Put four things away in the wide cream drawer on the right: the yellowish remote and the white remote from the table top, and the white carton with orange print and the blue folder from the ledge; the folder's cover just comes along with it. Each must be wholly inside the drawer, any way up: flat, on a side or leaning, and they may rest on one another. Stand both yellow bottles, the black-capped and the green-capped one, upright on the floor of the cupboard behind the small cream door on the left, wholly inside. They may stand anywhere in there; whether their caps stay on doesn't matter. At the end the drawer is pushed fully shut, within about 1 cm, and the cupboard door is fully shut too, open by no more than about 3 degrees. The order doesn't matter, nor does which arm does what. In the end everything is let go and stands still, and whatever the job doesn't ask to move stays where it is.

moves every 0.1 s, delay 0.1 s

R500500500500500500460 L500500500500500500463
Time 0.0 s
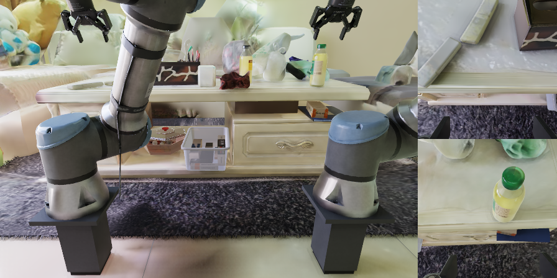C519 R605492485500588548600502498088 L400491489501588548600500499088

R500499500500500500460 L500499500500500500463
R500499500500500500460 L500499500500500500463
hold
R500499500500500500460 L500499500500500500471
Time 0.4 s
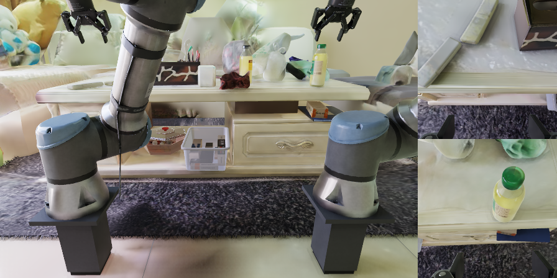C519 R605492485500588548600502498068 L400491489501588548600500499073

R500499500500500500468 L500499500500500500485
R500499500500500500482
R500499500500500500482
R500500500500500500493
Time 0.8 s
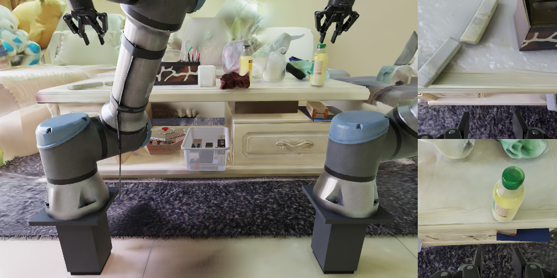C519 R605491485500588548600502498034 L400491489501588548600500499051

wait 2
R499503500499499500500
R497513499496498501500
R493527497491495501500
R489545494485493503500
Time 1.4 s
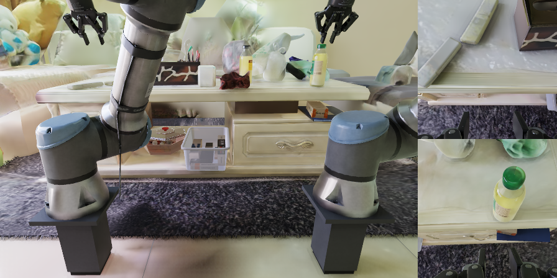C519 R604492485499588547600502498030 L400491489501588548600500499051

R485563489478490505500
R481579483472487508500
R477591475467485512500
R473598467464485517500
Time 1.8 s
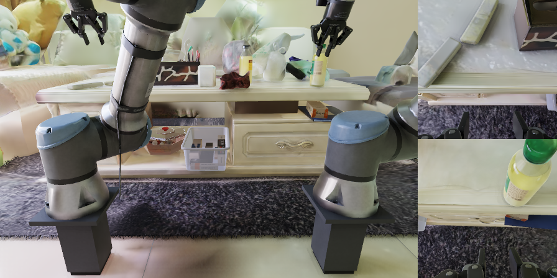C519 R601505483493594532600506506030 L400491489501588548600500499051

R470600459461485524500
R466597453460487530500
R463590449461490537500
R460580449463495544500
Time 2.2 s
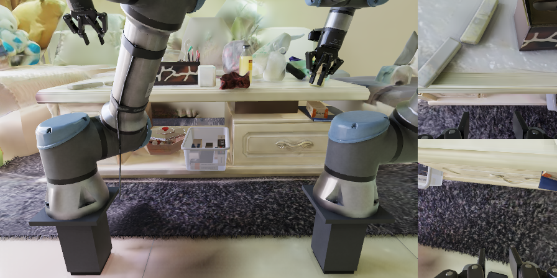C519 R594529474474597499596526514030 L400491489501588548600500499051

R459568453466501549500
R460555461469509553500
R463543472474517555500
R469533486478525556500
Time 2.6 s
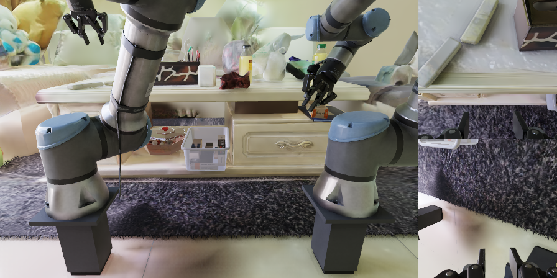C519 R584547462440575472578563502030 L400491489501588548600500499051

R478526500483532554500
R489523514487539550500
R501524525490545545500
R513527532492549538500
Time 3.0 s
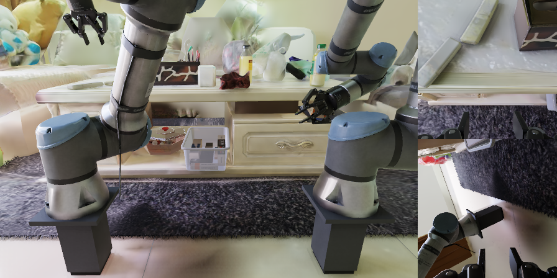C519 R578554461408535480539588475030 L400491489501588548600500499051

R525532535492551532500
R534537534493551525500
R540542531492549519500
R543545525492546513500
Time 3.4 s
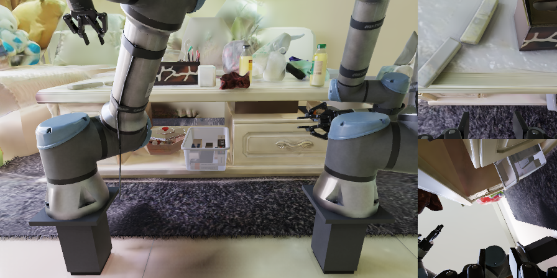C519 R582561469402507519499592461030 L400491489501588548600500499051

R543545519492541509500
R539542512492535506500
R533536507493528503500
R524527503495520502500
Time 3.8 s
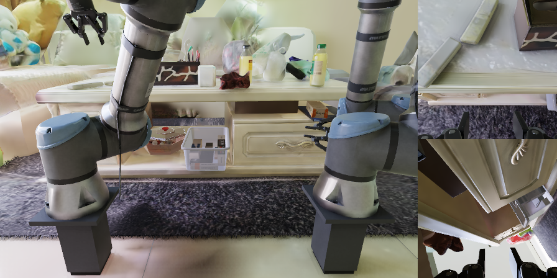C519 R592571474414500551476588460030 L400491489501588548600500499051

R516518501496513501500
R509510500498507500500
R505505500499504500500
R502503499
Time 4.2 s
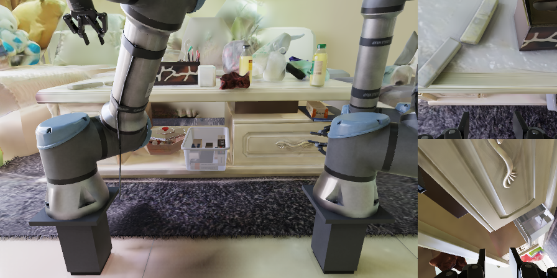C519 R597576475422501562470587460030 L400491489501588548600500499051

hold
hold
R500501504
R500503517499503498500
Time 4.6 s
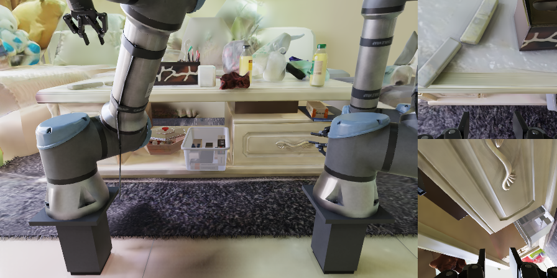C519 R597577475423501563469587461030 L400491489501588548600500499051

R500507534498507495500
R499514552496510491500
R498524565494512485500
R495534570491513478500
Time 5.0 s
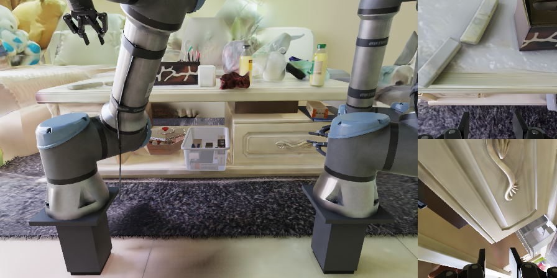C519 R597579482426505567470587461030 L400491489501588548600500499051

R493543567489511472500
R492548558488508469500
R492545545488505469500
R493536531491502475500
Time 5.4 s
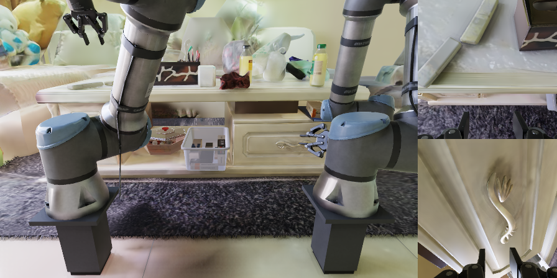C519 R596588498436525573484588456030 L400491489501588548600500499051

R495524519494500482500
R497514511496500489500
R498507506498500494500
R499503503
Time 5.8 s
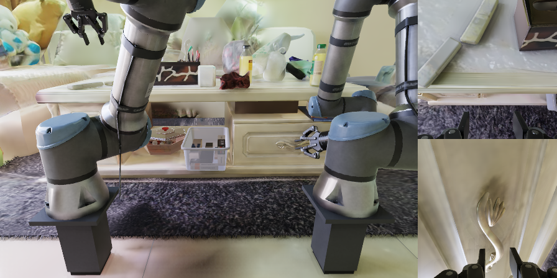C519 R595595503443540572498587450030 L400491489501588548600500499051

R499500502
R499499502
R499498502
R499498501
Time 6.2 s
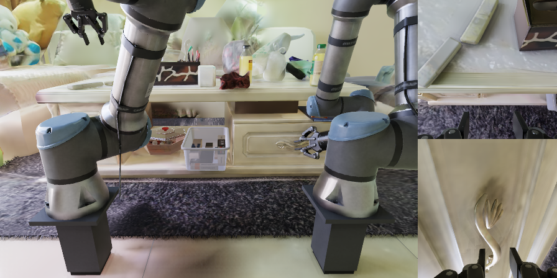C519 R595596504444542571500586449030 L400491489501588548600500499051

hold
hold
hold
hold
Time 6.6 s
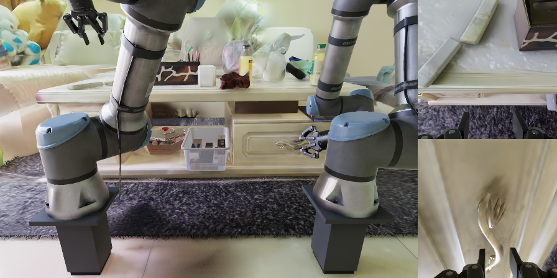C519 R594595504444541571500586450030 L400491489501588548600500499051

L498506502
L492522509501502499500
L485547517502504498500
L478577524504506496500
L475605526506507495500
L476628523508509494500
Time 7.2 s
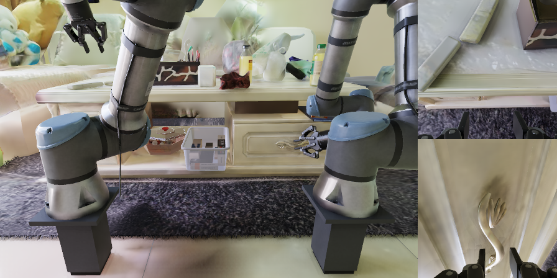C519 R594595504443541571500587450030 L397501492503587549600498496051

L483604516506507495500
L490613509508507495500
L500617501509507495500
L510623494511508495500
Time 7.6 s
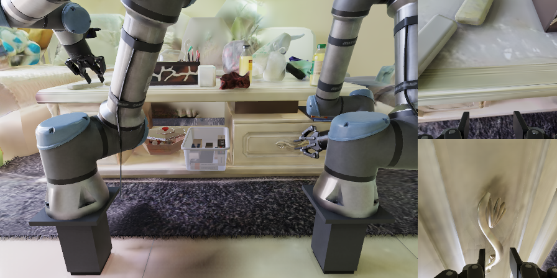C519 R594595504443541571500586450030 L392528497510584554599494490051

L521621488512508495500
L529608483512507496500
L532588482511505497500
L529563485508504498500
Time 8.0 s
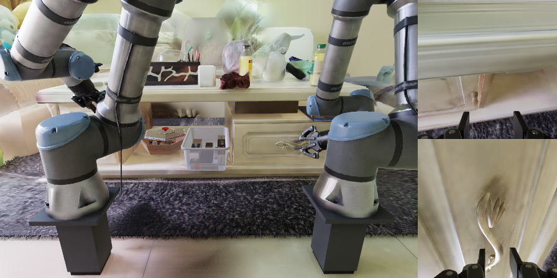C519 R594595504443541571500586450030 L395557495517578560598491483051

L521540489506502499500
L513522494503501499500
L507511497
L503505498
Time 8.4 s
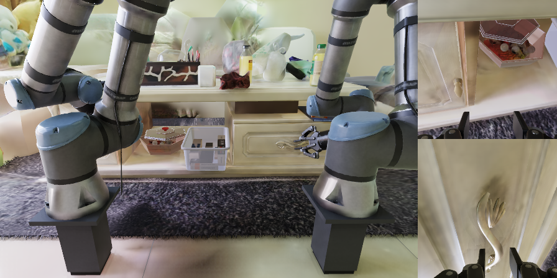C519 R594595504443541571500586450030 L401569492520574564598491480051

L501503499
hold
hold
L499500501
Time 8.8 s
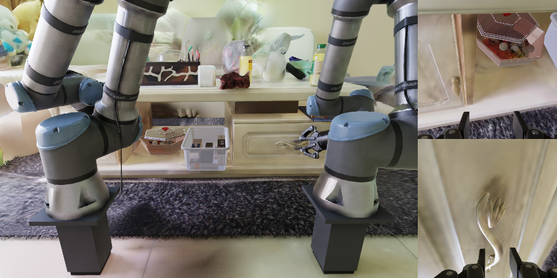C519 R594596504444541571500586450030 L402570492520574564598491480051

L497501503501500500500
L494502507
L490504512502500501500
L486506516503499502500
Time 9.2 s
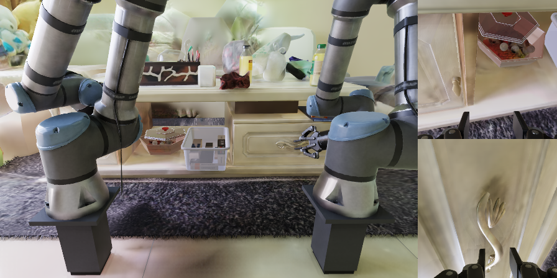C519 R594596504444541571500586450030 L401570492520574565598491480051

L483508521504499503500
L481511524504499503500
L481514526505499503500
L482517527505499503500
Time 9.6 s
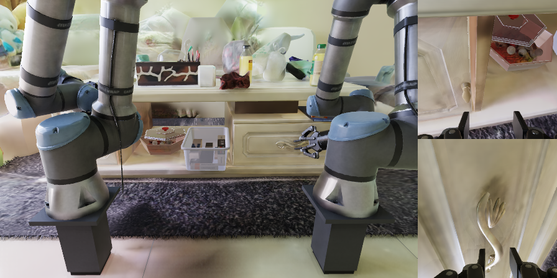C519 R594596504444541571500586450030 L397573497518572567598493480051

L484520528506499503500
L486522527506499502500
L490523526506499502500
L493524523506499502500
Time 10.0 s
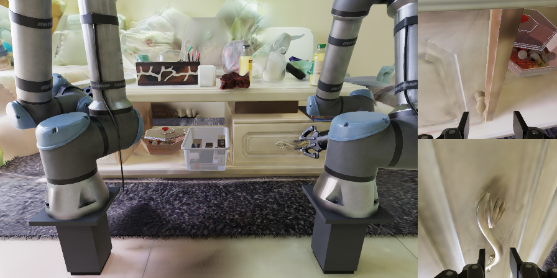C519 R594595504444541571500586450030 L393577503516569570598496481051

L496523521506499502500
L499522518505499502500
L501520515504500501500
L502516511504500501500
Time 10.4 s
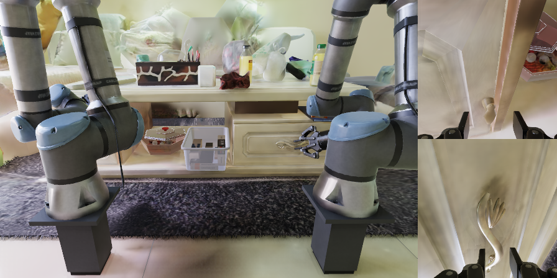C519 R594595504444541571500586450030 L392583508515566573598499482051

L502512508
L501508505
L501504503
L500502502
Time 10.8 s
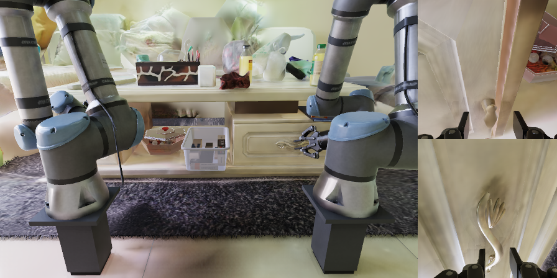C519 R594595504444541571500586450030 L392586510514564575598500482051

hold
hold
hold
hold
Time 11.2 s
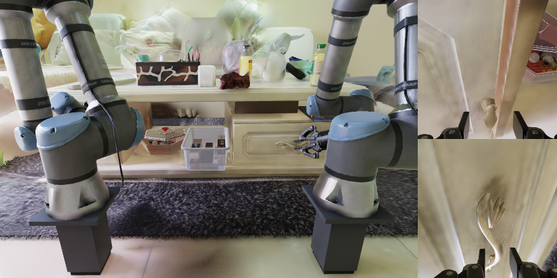C519 R594595504444541571500586450030 L392587510514564575598500482051

hold
R500501500 L500500500500500500460
L500500500500500500460
L500500500500500500460
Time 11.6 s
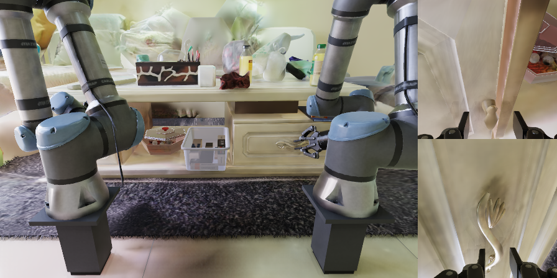C519 R594595504444541571500586450030 L392587511514564575598500482051

hold
L500500500500500500460
L500500500500500500472
L500500500500500500484
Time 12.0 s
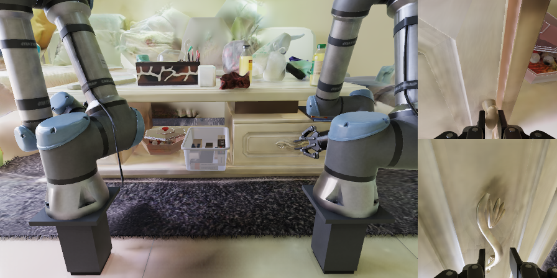C519 R594596504444541571500586450030 L392587511514564576598500482017

L500500500500500500484
R500500500500500500471 L500500497500501500484
R500500500500500500471 L500500494500502500490
R500500500500500500471 L499500488500505500490
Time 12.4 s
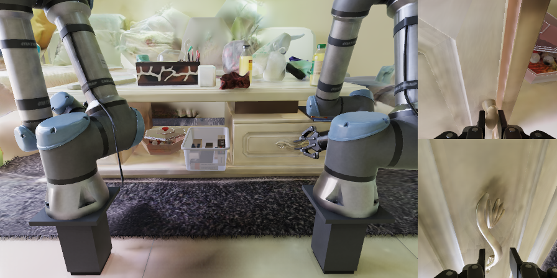C519 R594596504444541571500586450030 L392587511514564575598500481017

L498500483500507500490
R500500500500500500484 L497500479500509500490
R501500500500500500492 L497500477500510500490
R501500497500500500492 L496500476500511500490
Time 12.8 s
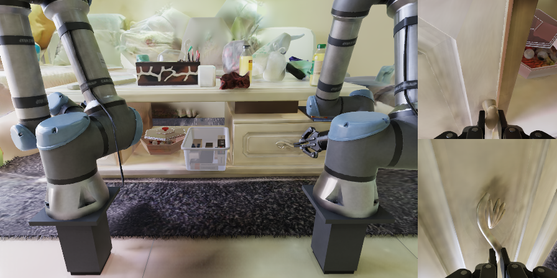C519 R594596504443541571500587450009 L392587507518564575597500476017

R501500494500500500492 L495500476500511500490
R500500489 L494500476500511500490
R500500485 L494500476500511500490
R500500481 L493500476500511500490
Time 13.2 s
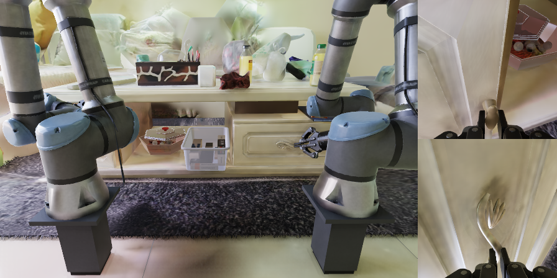C519 R594596503443541571500587450009 L391587502525564573594500467017

R500500479 L492500476500511500490
R500500478 L491500476500511500490
R500500477 L491500476500511500490
R500500477 L490500476500511501490
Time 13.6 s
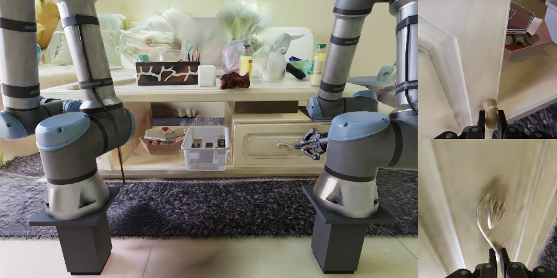C519 R594596498443541571500587450009 L389587496532564570591500458017

R500500477 L489500477500511501490
R500500477 L488500477500511501490
R500500477 L488500477500511500490
R500500477 L487500478499511500490
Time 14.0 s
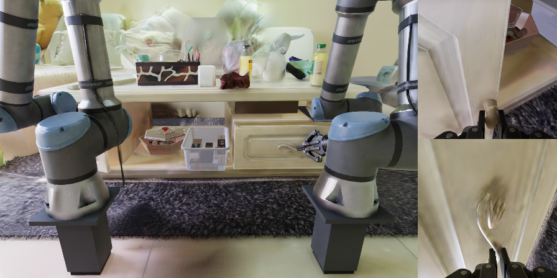C519 R594596493443541571500587450009 L387587491538564567587500450017

R500500477 L487500478499511500490
R500500477 L486500478499511500490
R500500477 L485500479500511501490
R500500477 L484500479500511501490
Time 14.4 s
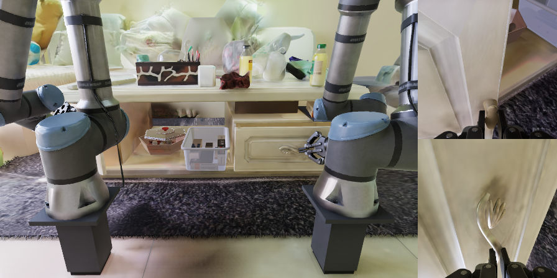C519 R594596488443541571500587450009 L384587486544564563582500443017

R500500477 L484500480500511501490
R500500477 L484500481500511500490
R500500477 L483500481500512500490
R500500477 L482500481500512500490
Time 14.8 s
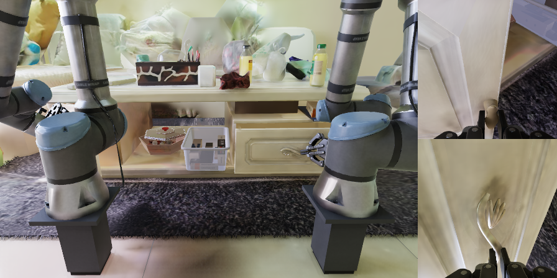C519 R594596483443541571500587450009 L380587481550564558576500435017

R500500477 L482500482500512500490
R500500477 L481500482500511500490
R500500477 L481500483500511500490
R500500477 L480500484500511500490
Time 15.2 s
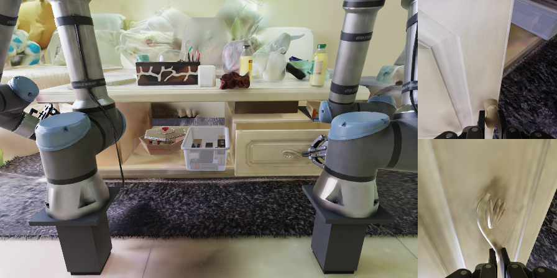C519 R594596477443541571500587450009 L376587476555564553569500428017

R500500477 L480500484500511500490
R500500477 L479500485500511500490
R500500477 L478500485500511501490
R500500477 L478500486500511501490
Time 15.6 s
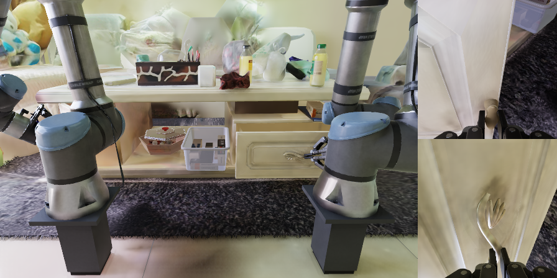C519 R594596472443541571500587450009 L372587473560564548562499422017

R500500478 L478500486501511501490
R500500478 L477500487501511500490
R500500477 L477500488501511500490
R500500477 L477500489500511500490
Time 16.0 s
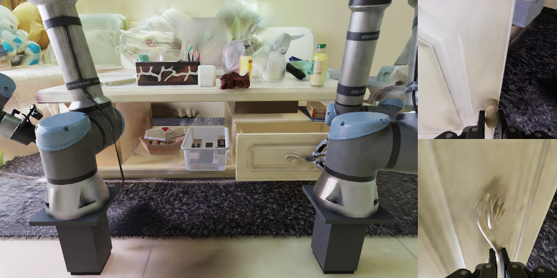C519 R594596467443541571500587450009 L367587469564564542555500416017

R500500477 L476500489500511500490
R500500478 L476500490500511500490
R500500478 L476500491500511500490
R500500478 L476500492500511500490
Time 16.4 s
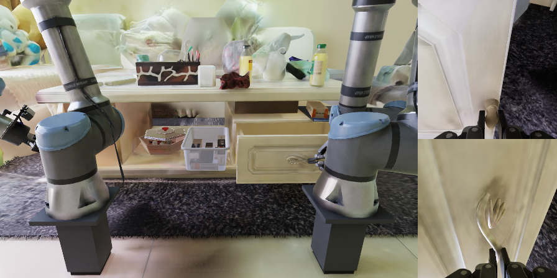C519 R594596461443541571500587450009 L361587467568564536547500412017

R500500478 L475500492500511501490
R500500478 L475500493500511501490
R500500478 L475500494501511501490
R500500483 L481500496501509500490
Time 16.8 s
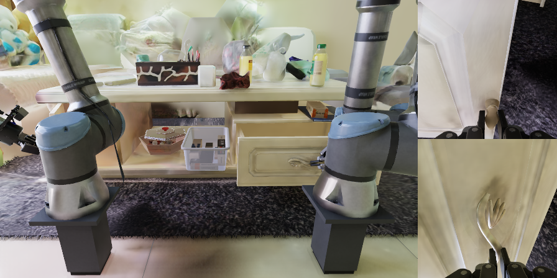C519 R594596456443541571500587450009 L356587465571564529539500408017

R500500484 L482500497501508500490
R500500485 L483500497500507500490
R500500486 L484500498500507500490
R500499486 L484500498500507500490
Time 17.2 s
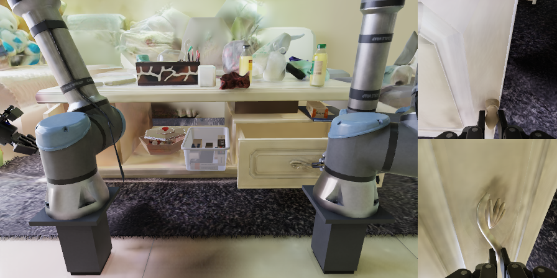C519 R594596452443541571500587450009 L351587463573564524532500405017

R500499487 L484500499500507500490
R500499487 L485500499501506500490
R500500489 L487500499501505500490
R500500490 L488500500501505501490
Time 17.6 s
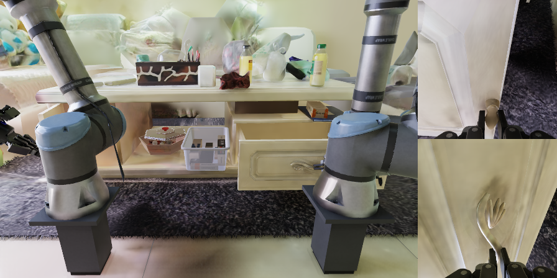C519 R594596449443541571500586450009 L348587463574564520526500404017

R500500491 L489500500500504501490
R500500492 L490500500500504501490
R500499492 L490500500500504500490
R500499493 L491500501500504500490
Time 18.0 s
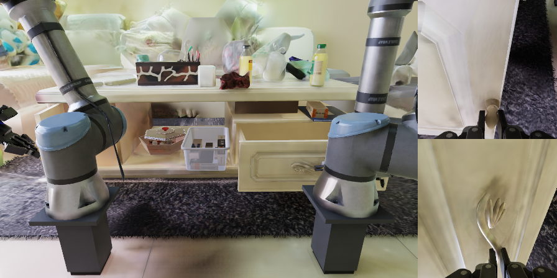C519 R594596447443541571500587450009 L345587462575564517523500403017

R500499494 L492500501500503500490
R500499495 L493500501
R500499496 L494500501501502500490
R500499496 L494500501
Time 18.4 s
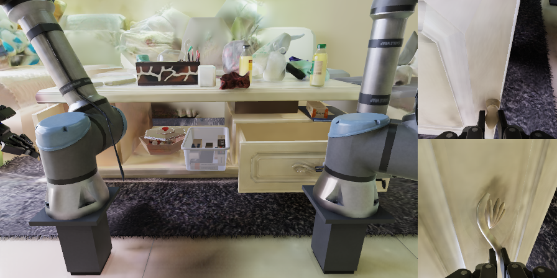C519 R594596445444541571500586450009 L344587462575564515520499402017

R500499496 L494500501501502500490
R500499496 L495500501
R500499497 L495500501500502500490
R500499497 L495500501
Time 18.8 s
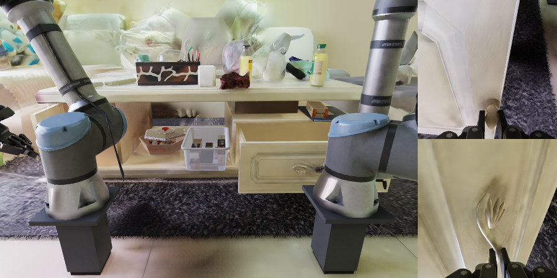C519 R594596444444541571500586450009 L342587462576564514518500402017

R500499497 L495500501500502500490
R500499497 L495500501
R500499497 L495500501501502500490
R500499497 L495500501501502500490
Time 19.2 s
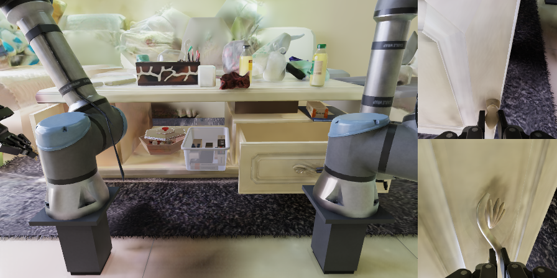C519 R594596443444541571500586450009 L341587462576564513517500401017

R500499497 L495500501501502501490
R500499497 L496500501500502501490
R500499498 L497500501
L498500501
